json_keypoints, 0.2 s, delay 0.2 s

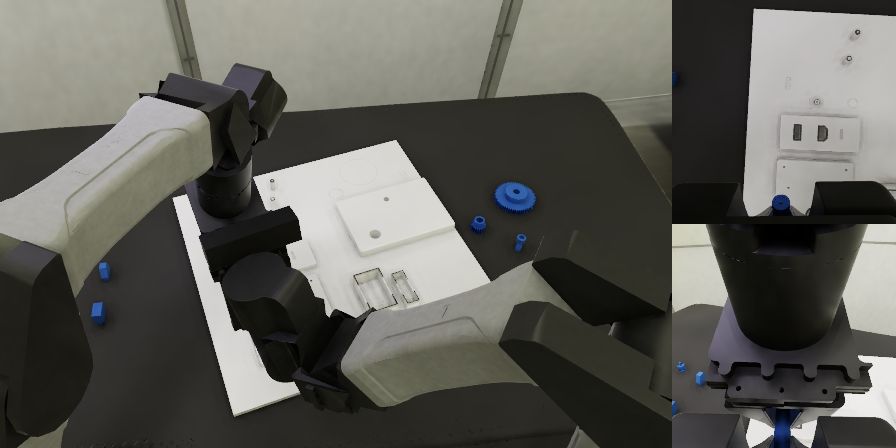R 339 34 115, 94 25 -23, 26 -97 1, 12. L 363 40 123, 35 9 -93, 25 -97 0, 12. Camera -121 -5 711, 66 -10 -75, -16 -99 -1
{"right": {"points": [226.6, 3.4, 142.9, 335.2, 48.9, 114.9, 343.4, 18.4, 115.1]}, "left": {"points": [320.2, 28.4, 234.3, 366.5, 24.4, 122.6, 358.5, 55.2, 122.7]}}

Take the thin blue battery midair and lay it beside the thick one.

{"right": {"points": [226.4, 3.8, 142.9, 332.4, 59.0, 114.7, 345.8, 9.1, 115.1]}, "left": {"points": [320.4, 28.0, 235.3, 365.1, 30.1, 123.6, 360.0, 49.4, 123.7]}}
